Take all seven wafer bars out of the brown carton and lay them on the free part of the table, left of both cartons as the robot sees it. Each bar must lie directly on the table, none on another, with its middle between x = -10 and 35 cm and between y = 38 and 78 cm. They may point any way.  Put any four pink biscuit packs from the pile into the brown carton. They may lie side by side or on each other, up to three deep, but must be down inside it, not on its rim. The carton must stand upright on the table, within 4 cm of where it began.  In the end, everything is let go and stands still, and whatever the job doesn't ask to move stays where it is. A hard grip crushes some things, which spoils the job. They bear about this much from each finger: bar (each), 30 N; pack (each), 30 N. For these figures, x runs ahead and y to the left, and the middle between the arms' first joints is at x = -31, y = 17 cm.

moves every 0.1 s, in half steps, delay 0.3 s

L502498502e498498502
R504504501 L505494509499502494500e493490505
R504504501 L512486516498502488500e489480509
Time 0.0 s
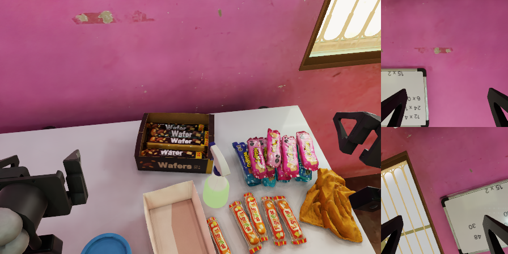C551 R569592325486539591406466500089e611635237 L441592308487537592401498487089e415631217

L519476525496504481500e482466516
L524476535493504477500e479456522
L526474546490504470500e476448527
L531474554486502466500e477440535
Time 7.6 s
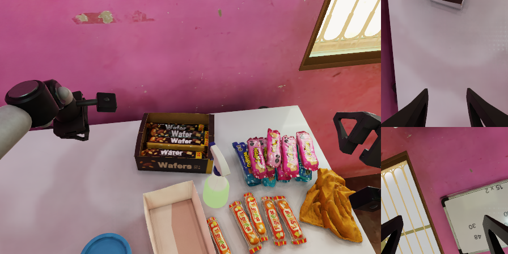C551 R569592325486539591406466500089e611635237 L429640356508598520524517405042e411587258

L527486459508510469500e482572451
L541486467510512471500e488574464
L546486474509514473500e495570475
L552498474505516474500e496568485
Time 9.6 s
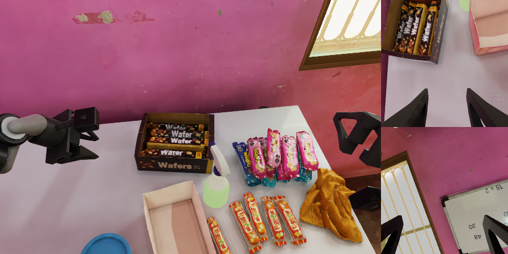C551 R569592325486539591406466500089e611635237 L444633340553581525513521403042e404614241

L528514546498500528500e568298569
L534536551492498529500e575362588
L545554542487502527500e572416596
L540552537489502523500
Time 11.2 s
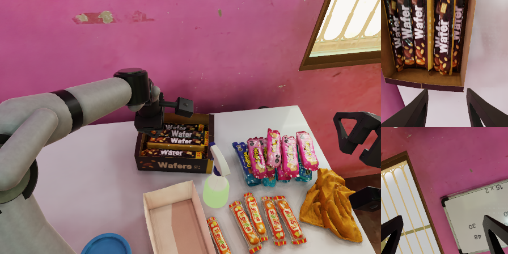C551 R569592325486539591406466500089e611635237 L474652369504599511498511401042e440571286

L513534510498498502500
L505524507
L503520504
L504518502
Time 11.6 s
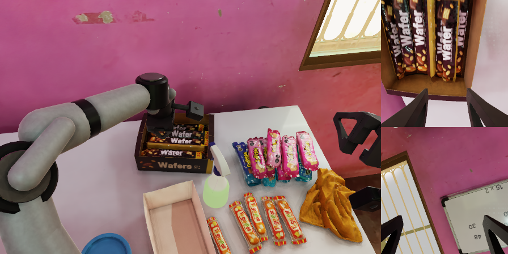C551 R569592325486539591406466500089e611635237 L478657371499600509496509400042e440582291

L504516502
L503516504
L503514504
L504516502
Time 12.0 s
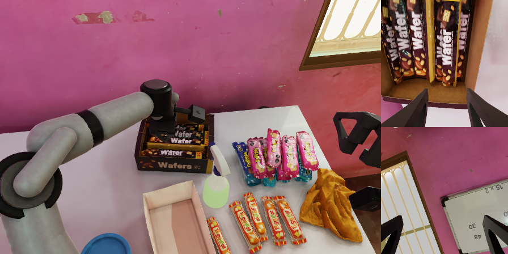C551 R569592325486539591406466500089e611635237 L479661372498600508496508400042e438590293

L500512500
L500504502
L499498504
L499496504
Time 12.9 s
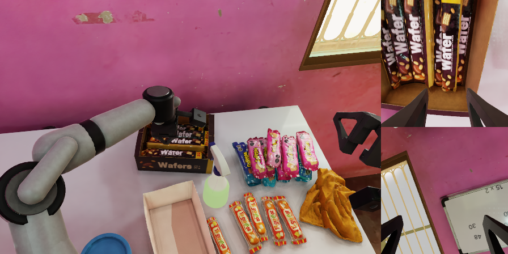C551 R569592325486539591406466500089e611635237 L480664372498600508497508400042e438596293

L490496501e496496498
L463486503501498504500e485484490
L425470503503496508500e471468476
L385452498505494511500e455452460
L362438489505492509500e445444445
L352428477503490504500e440440430
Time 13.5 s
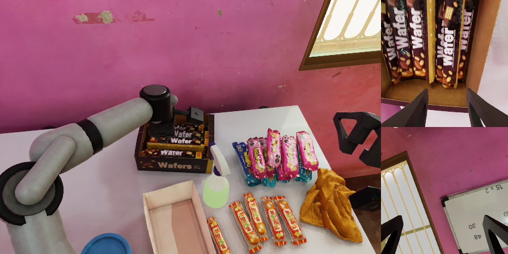C551 R569592325486539591406466500089e611635237 L476663373497600508499508400042e436595292

L356426461504490501500e438444418
L372430445503492494500e437452407
L400442433502496486500e440466402
L430452429503500478500e444482400
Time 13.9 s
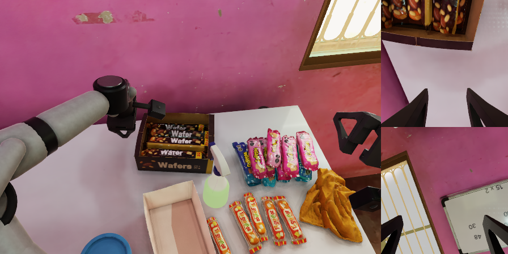C551 R569592325486539591406466500089e611635237 L448652369490599509505510401042e426585281

L469464427506506470500e450498403
L506472434506512467500e457512412
L539476445509518465500e465524427
L562476455509522465500e471530442
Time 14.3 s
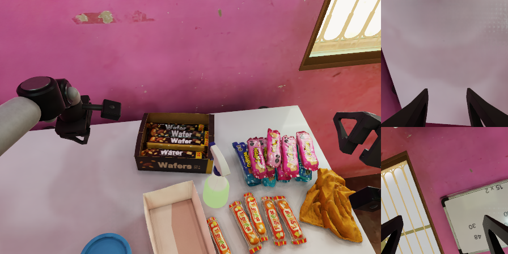C551 R569592325486539591406466500089e611635237 L428644356500600509510509401042e415580263

L573476463510524467500e477534457
L574476471509524473500e484532470
L567478478509520479500e488528480
L546484488506514487500e493516489
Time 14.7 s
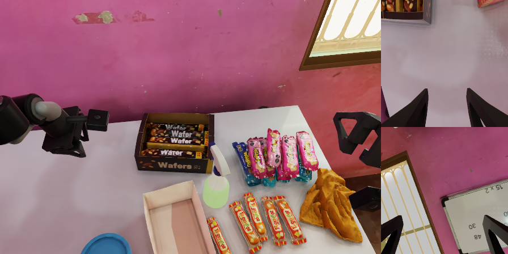C551 R569592325486539591406466500089e611635237 L434641345524596511502511401042e408584250

L523492493503508494500e499506496
L511500495
L511500495
L511500495
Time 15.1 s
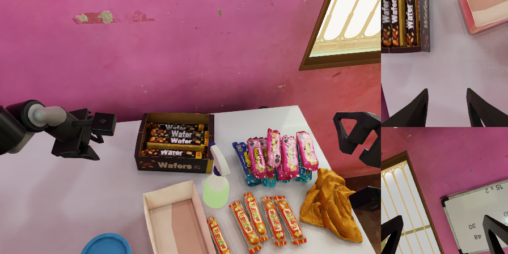C551 R569592325486539591406466500089e611635237 L443638341537592512495515401042e405588246

L511500495
L510500497
L506500499
hold
hold
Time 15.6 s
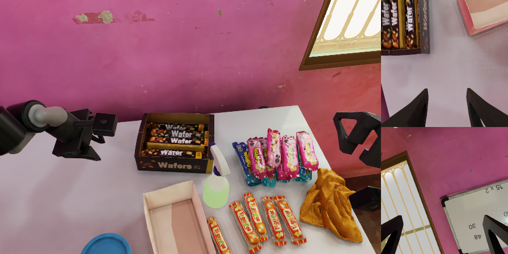C551 R569592325486539591406466500089e611635237 L444637341537592512493516401042e405588246

L498498502500498498500e498504498
L489492509502494496500e497508496
L474484517505488495500e497512494
L458474527507482489500e495518493
L443468537510476487500e493524493
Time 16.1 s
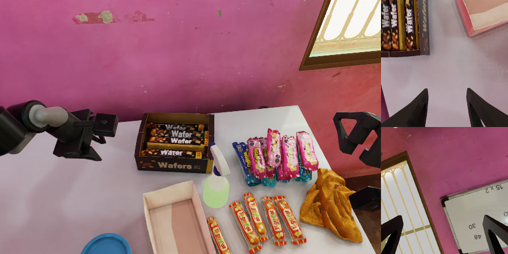C551 R569592325486539591406466500089e611635237 L445637341538592512493516401042e405589246

L440466541510474483500e494530497
L443476539506474481500e494534503
L447494538501474476500e495538511
L459532533491476475500e497542522
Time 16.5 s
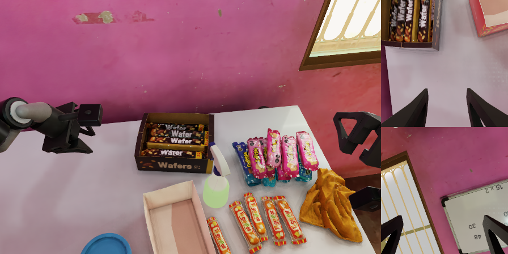C551 R569592325486539591406466500089e611635237 L438633346543588521505521402042e405592245

L477550535487480474500e498544534
L503556541485486476500e500540546
L532554546484494480500e503532559
L560556550480500483500e509524570
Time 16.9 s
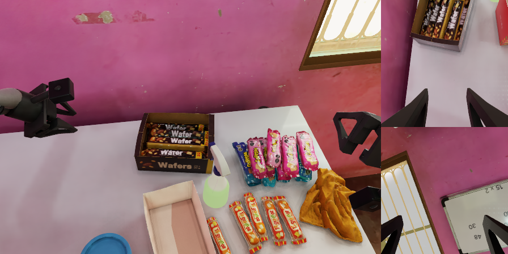C551 R569592325486539591406466500089e611635237 L429627355552579533524524406042e405599248

L586560549477506489500e516516579
L607556544478512497500e524504584
L624550536479518505500e532490585
L627544528480520514500e542478584
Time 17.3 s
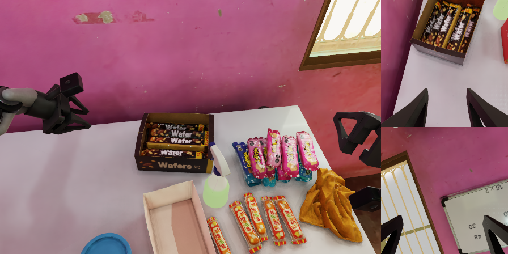C551 R569592325486539591406466500089e611635237 L435635364561574528530512405042e410603259

L623542520481520522500e550468581
L611538512484522530500e559458574
L594530508487520539500e566450565
L574524505492518543500e570446553
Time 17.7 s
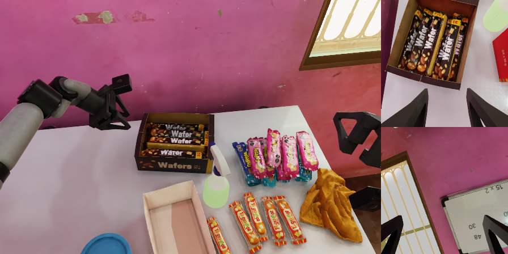C551 R569592325486539591406466500089e611635237 L459645370559580509517499402042e418601275

L554520503496518546500e571446541
L536516503498516544500e571450531
L522508505501512542500e568454521
L509500505503510539500e561462510
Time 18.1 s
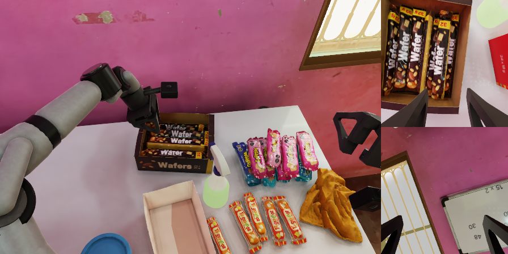C551 R569592325486539591406466500089e611635237 L476651371537593495505493400042e430593288

L506502503502506529500e560452504
L492516503497498520500e564414500
L494514503496498514500e570390501
L508502501495500507500e571380499
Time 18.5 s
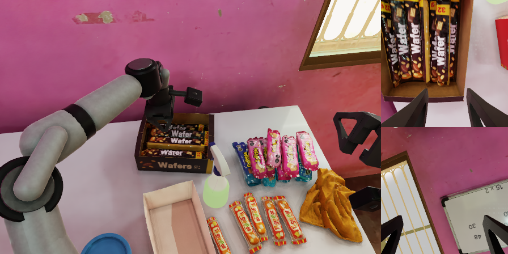C551 R569592325486539591406466500089e611635237 L480650372508600496496497400042e438592293

L508500503495500505500e573374499
L508500503495498505500e573374499
L505500505495500505500e573372499
L503500504495500505500e571372499
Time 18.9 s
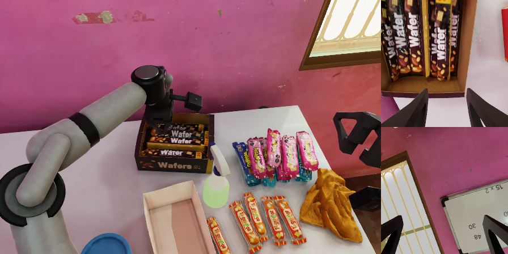C551 R569592325486539591406466500089e611635237 L478653372502600497497497400042e438597293

L503500504495500505500e573372499
L503500504495500505500e571372499
L503500504495500505500e571372499
L503500504495500505500e571372499
L503500506495500505500e571372499
L503500504495500505500e571372499
L503500506495500505500e571372499
L503500506495500505500e571372499
L503500506495500505500e571372499
L503500506495500505500e571372499
L503500506495500505500e571372499
L503500504495500505500e571372499
L503500504495500505500e571372499
L503500504495500505500e571372499
L503500504495500505500e571372499
L503500504495500505500e571372499
L503500504495500505500e571372499
L503500504495500505500e571372499
L503500504495500505500e571372499
L503500504495500505500e571372499
L503500504495500505500e571372499
L494498501500500500500e496498498
L474490501502496502500e489492493
L445480501503494504500e476482481
L413464499507490507500e462472469
L386456496509486507500e449468457
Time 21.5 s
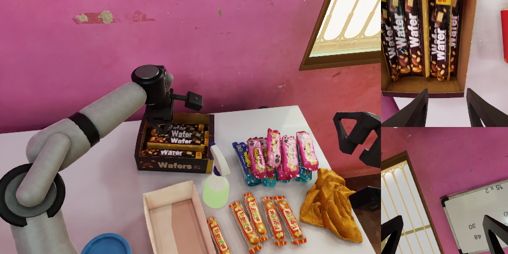C551 R569592325486539591406466500089e611635237 L478652372503600497497497400042e437596292

L375448488509484505500e442466446
L364444479510484503500e440466436
L361444468510482501500e437470425
L366448457510482497500e436478415
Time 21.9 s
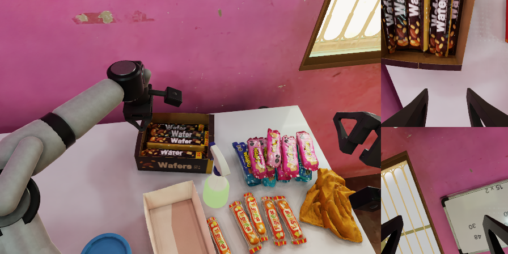C551 R569592325486539591406466500089e611635237 L461646370499600500506500400042e430592286

L378456446511484493500e439488410
L395466438512486487500e442500404
L418476435512488483500e446516404
L443486438513494479500e453530407
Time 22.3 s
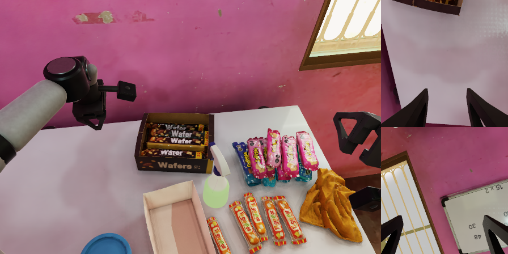C551 R569592325486539591406466500089e611635237 L435637363499600505519505402042e418587272

L471496444515498476500e460542414
L496502451516502472500e469552426
L523500463518508470500e476562436
L543496475520512470500e484566452
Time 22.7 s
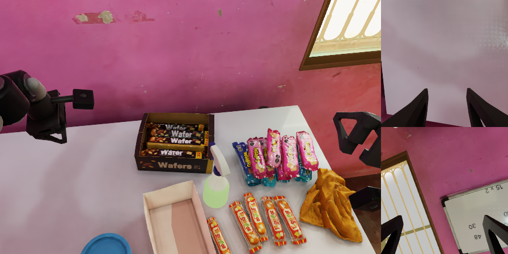C551 R569592325486539591406466500089e611635237 L420635349510599511527508404042e409591255

L559494483520514470500e490568465
L568496487518516470500e495566475
L572498489515518474500e496564485
L570498491513518477500e499566496
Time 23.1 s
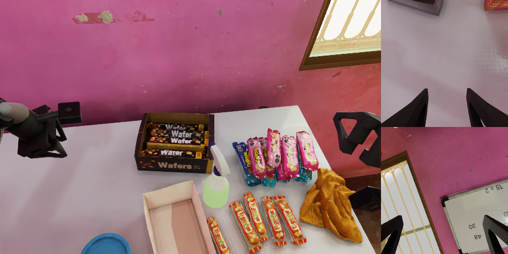C551 R569592325486539591406466500089e611635237 L425635342530593519525512404042e404602243

L573470499519518480500e504558502
L554452505522514489500e503532504
L526482501509506493500e504518502
L514498500504504497500e502512502
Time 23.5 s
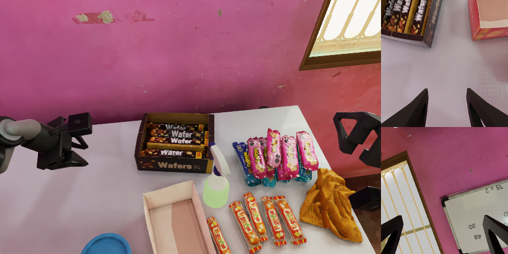C551 R569592325486539591406466500089e611635237 L438637339549584522517515403042e404613240

L508500501
L504498502
L504498501
L504498501
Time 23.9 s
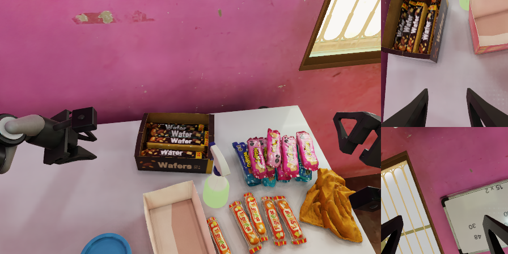C551 R569592325486539591406466500089e611635237 L443632339553581525514521403042e404617240

L504500501
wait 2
L500498502e500500502
L493494507501498496500e499500504
L486490516501494492500e501504508
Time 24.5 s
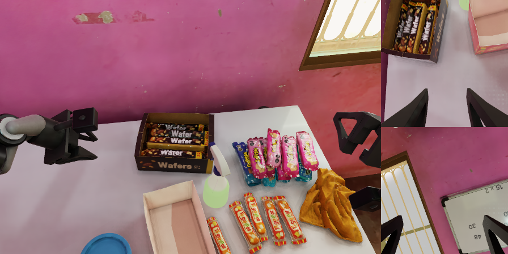C551 R569592325486539591406466500089e611635237 L443632339553581525513521403042e404617240

L477486525502490486500e503510510
L467482534504488484500e502512514
L463482540504488482500e503512521
L464482544503488478500e505514527
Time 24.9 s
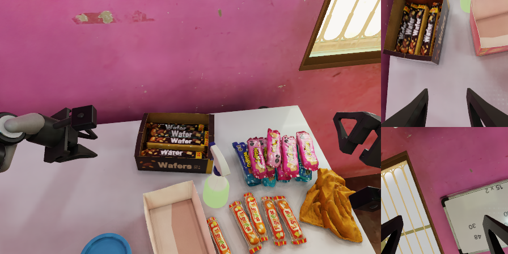C551 R569592325486539591406466500089e611635237 L442631341555579526515521403042e404618241

L470484549503488476500e508516533
L479486554501490476500e509514539
L491492557499494476500e512510548
L504498561497496475500e515508554
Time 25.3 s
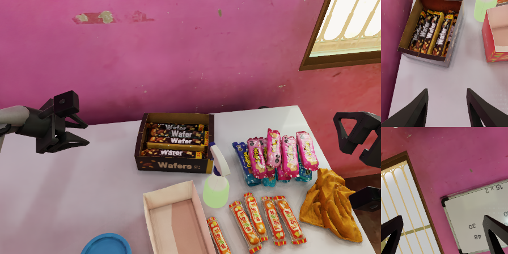C551 R569592325486539591406466500089e611635237 L436629348563571531525520405042e405620246

L520502563497500477500e520504561
L540508564494504481500e524498568
L560512564490508485500e529488574
L581514561489512491500e535480577
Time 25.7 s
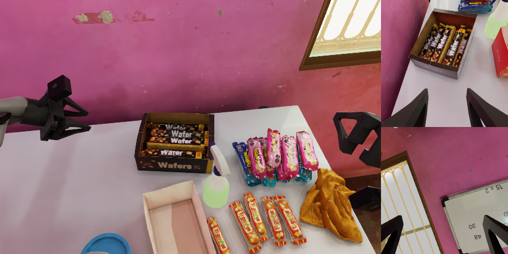C551 R569592325486539591406466500089e611635237 L436630360573561532531513406042e408622256

L596516555488516497500e540472580
L605518546488520502500e544462578
L610524536485522510500e551454577
L612526526486522518500e555446572
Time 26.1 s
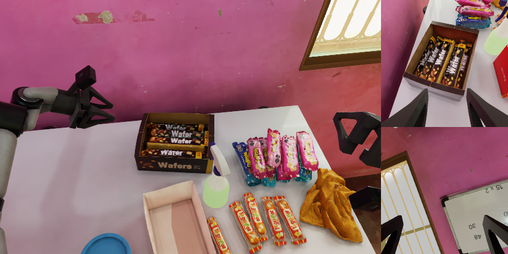C551 R569592325486539591406466500089e611635237 L450636371579557522525502403042e414620270

L607526516487524525500e560440566
L592528508490522531500e563436558
L572528501491520535500e564434549
L555526499495520540500e567434541
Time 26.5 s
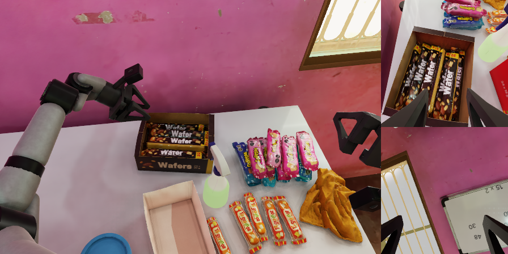C551 R569592325486539591406466500089e611635237 L472643377576565503511492401042e424611284

L532522500496518544500e568434533
L514516502500514546500e567436525
L498506504502512547500e564440518
L483498510504510545500e561446512
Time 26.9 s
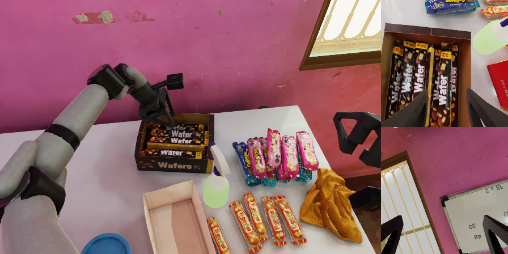C551 R569592325486539591406466500089e611635237 L486651376555582488498487401042e437599293

L472490513505506543500e556450507
L470484512505504539500e550458502
L470480510506504533500e540464499
L470480510505502527500e533472498
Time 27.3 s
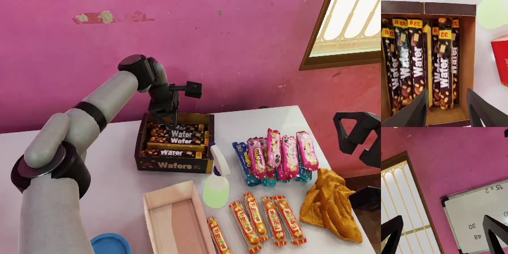C551 R569592325486539591406466500089e611635237 L485654377525596486494487401042e449588297

L475484509504500519500e525480497
L481490506502498512500e514488498
L490496503e504496499
L494498501
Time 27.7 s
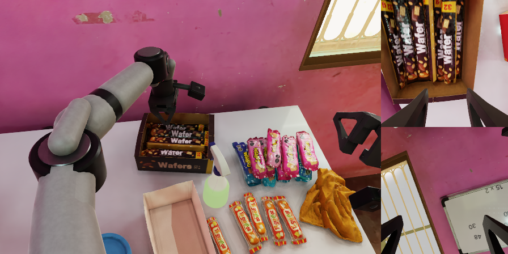C551 R569592325486539591406466500089e611635237 L480651378504599489493489401042e456582297

L494500499
L494500499
L492500501
L492500501
